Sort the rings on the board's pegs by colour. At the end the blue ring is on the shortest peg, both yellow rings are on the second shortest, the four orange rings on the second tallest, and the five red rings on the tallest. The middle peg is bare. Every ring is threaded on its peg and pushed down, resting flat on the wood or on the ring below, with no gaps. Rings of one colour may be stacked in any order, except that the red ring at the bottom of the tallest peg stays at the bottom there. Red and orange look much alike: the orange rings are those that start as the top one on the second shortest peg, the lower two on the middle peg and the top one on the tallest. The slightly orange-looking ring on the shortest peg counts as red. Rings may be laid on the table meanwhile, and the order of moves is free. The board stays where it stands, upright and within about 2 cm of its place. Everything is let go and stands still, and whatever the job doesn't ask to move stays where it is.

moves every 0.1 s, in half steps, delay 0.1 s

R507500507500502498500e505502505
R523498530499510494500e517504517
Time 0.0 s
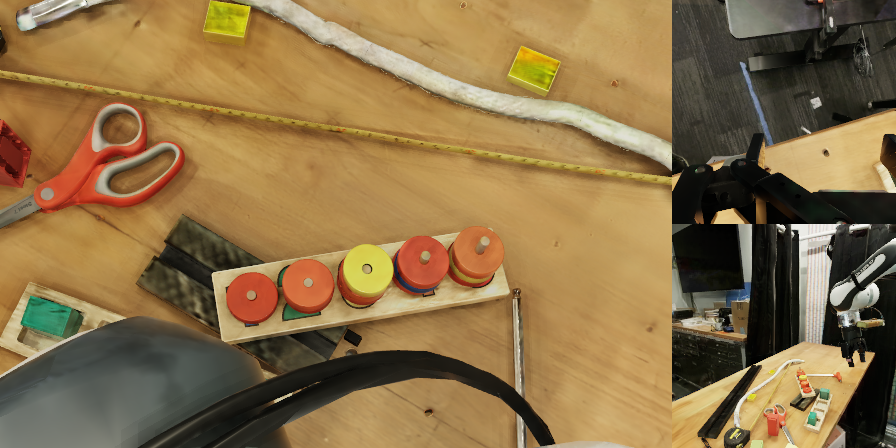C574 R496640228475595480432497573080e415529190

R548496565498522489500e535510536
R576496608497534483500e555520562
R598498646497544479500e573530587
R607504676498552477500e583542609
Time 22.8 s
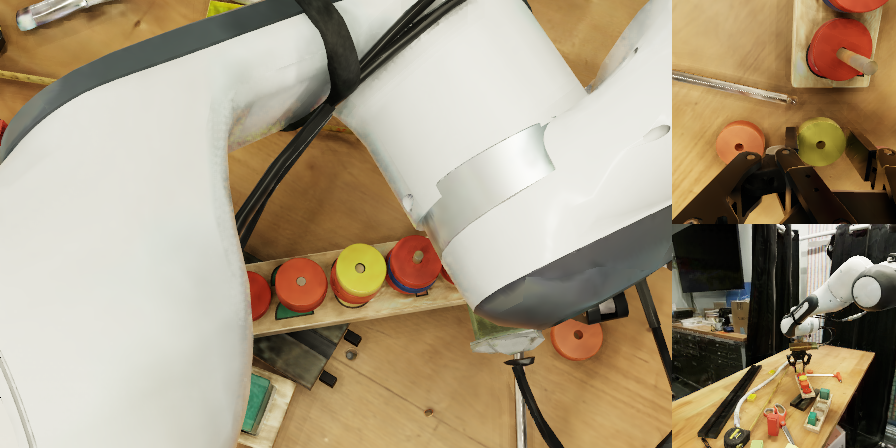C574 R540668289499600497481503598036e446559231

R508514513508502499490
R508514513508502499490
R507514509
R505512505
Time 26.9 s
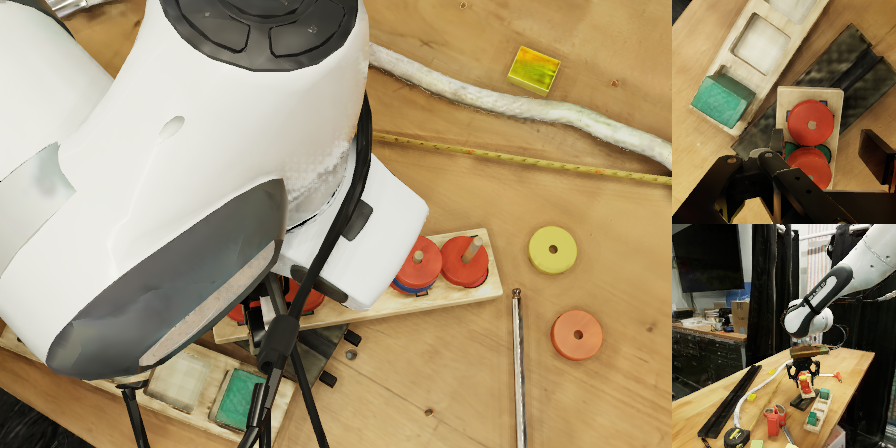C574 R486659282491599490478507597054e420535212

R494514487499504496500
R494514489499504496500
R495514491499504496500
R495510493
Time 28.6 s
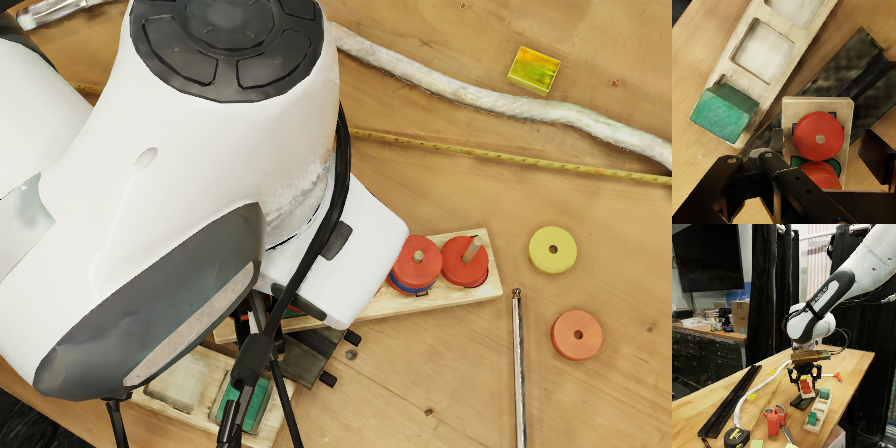C574 R485662281493599490481508598054e420534212

hold
hold
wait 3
R498500500500500500469
R498498498500500500469
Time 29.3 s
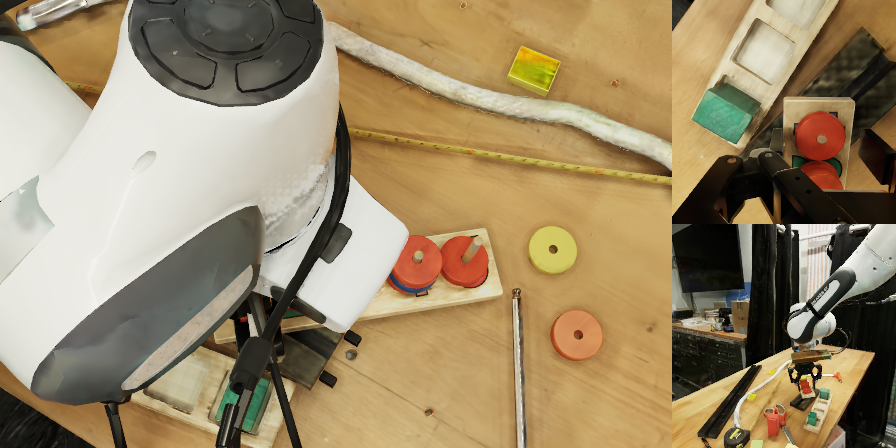C574 R485662281493599490481508598053e420534212

R498498498500500500471
R498498498500500500480
R500500498500500500487
R500500498500500500487
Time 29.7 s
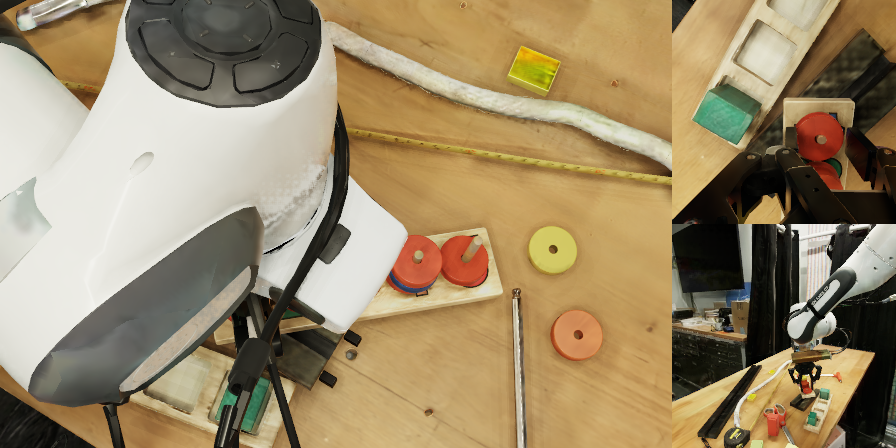C574 R485662280493599490481508598036e420534212

R500500500500500500487
hold
R502496502498500502490
R502492502495500503490
R501484504
R503474505
R505466507
R505460507
R505456507
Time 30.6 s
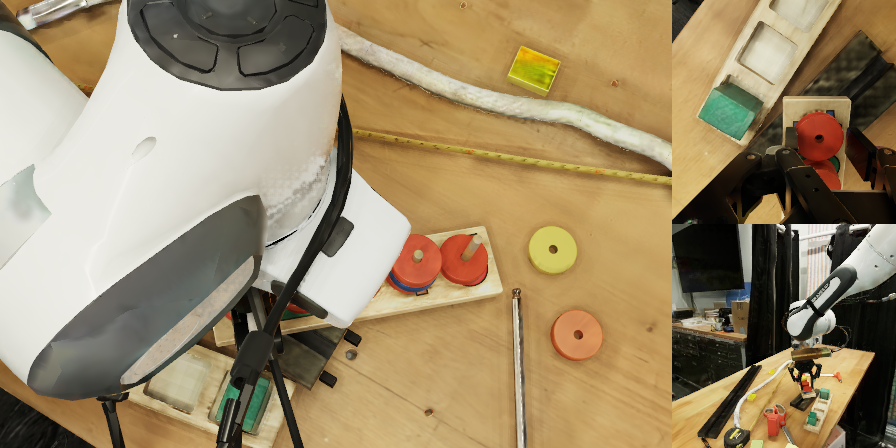C574 R485659280492599489480509598036e419534211

R505456507
R505456507
R505458509
R514454510500500500490
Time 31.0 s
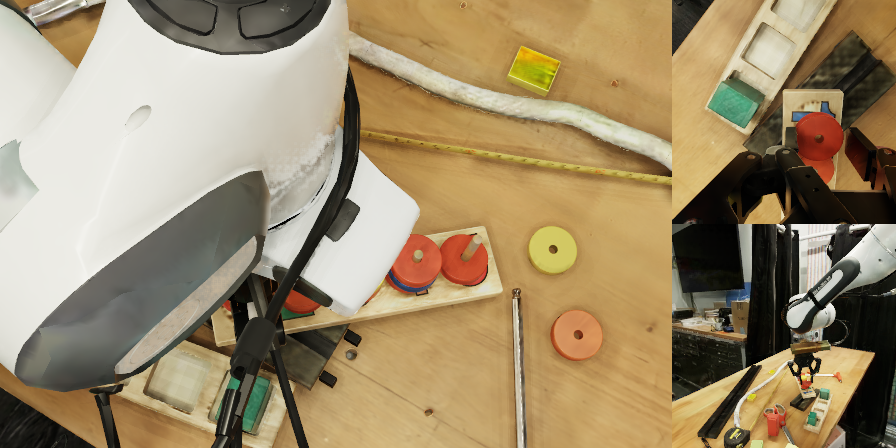C574 R485653281492599489480509598036e418533209

R522452514
R548454518
R570458520
R566470519
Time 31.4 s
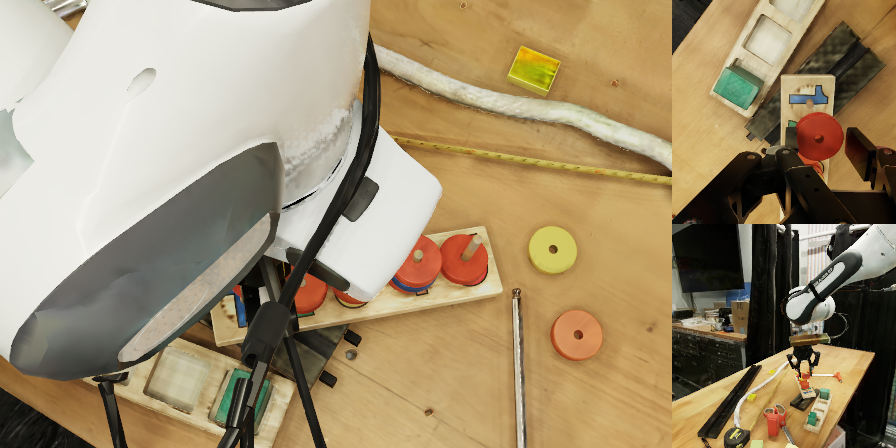C574 R489646282493599491481508598036e418532208

R580486521498498502490
R589500525
R599506528497498506490
R604510533497498506490
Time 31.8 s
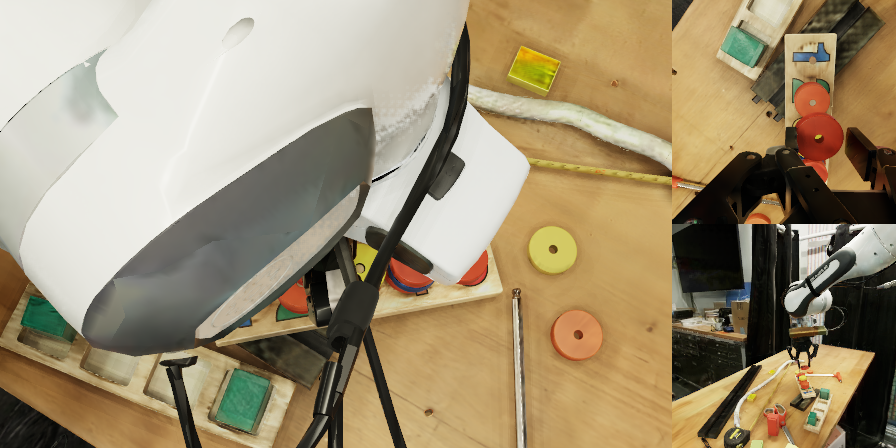C574 R499642283495599491483508598036e421534210

R607516538499498508490
R605518540499496508490
R577520535499496508490
R568528531499496508490
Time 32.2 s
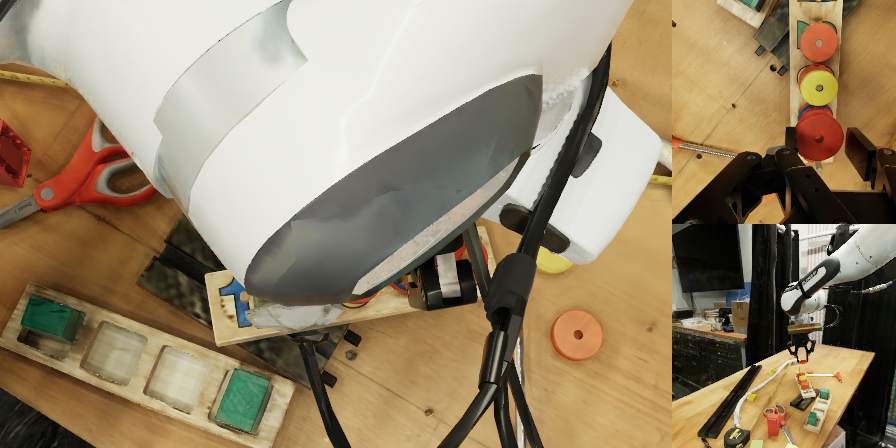C574 R513642285496599490484509598036e427539218

R558534530501496508490
R554536529501496508490
R548536526501496508490
R543534523503496509490
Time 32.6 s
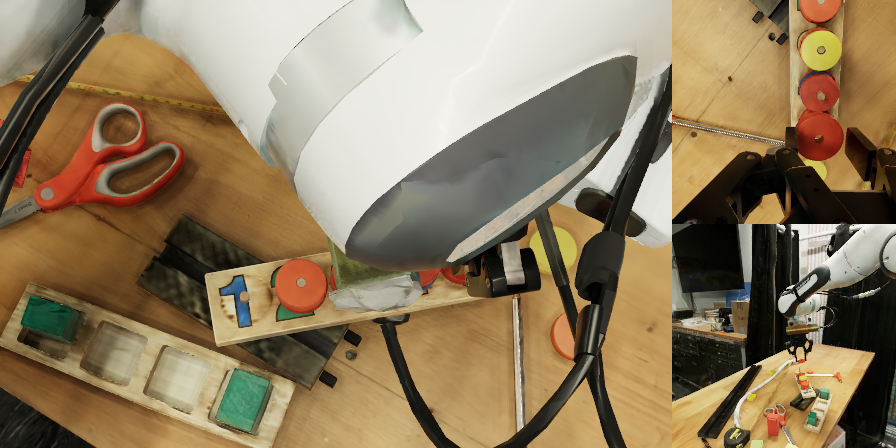C574 R521644287496599489484510598036e432544223

R531528523503496509490
R519528519503496509490
R509528518503494509490
R503530517503494509490
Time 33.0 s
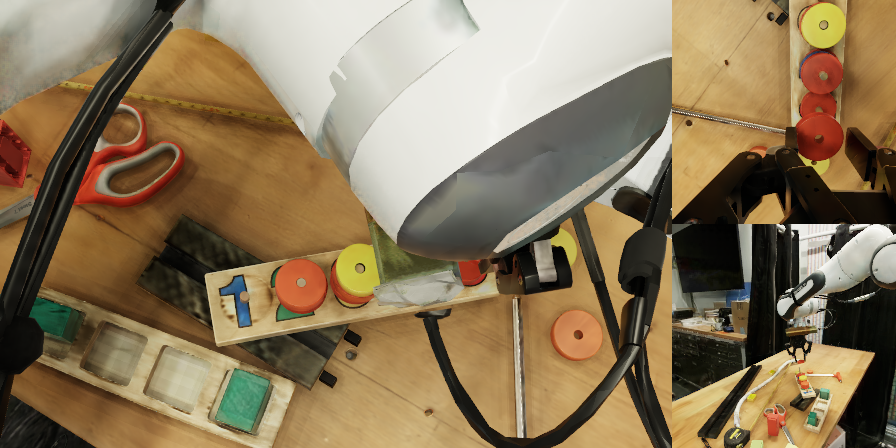C574 R526647287496599488484511598036e435548226

R502532514503496509490
R502534514505496507490
R504532515505496507490
R503526517505496507490
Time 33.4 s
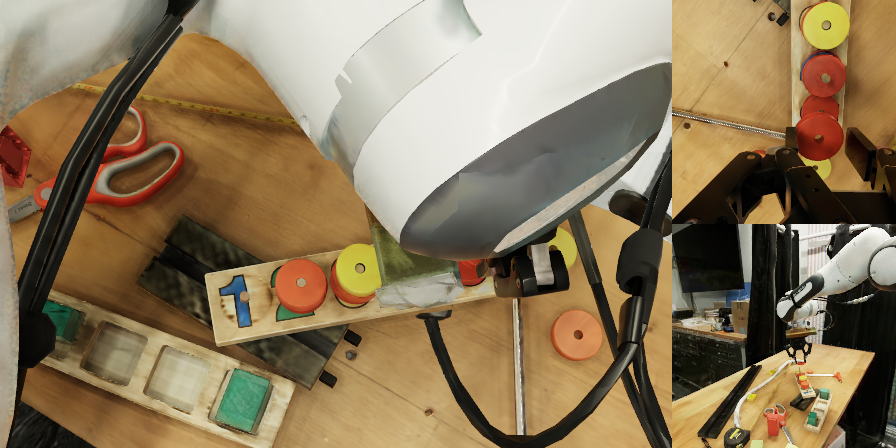C574 R525649287495599487484512598036e436548226

R505522517505496505490
R505520517507496505490
R505518517507496505490
R505518517507496505490
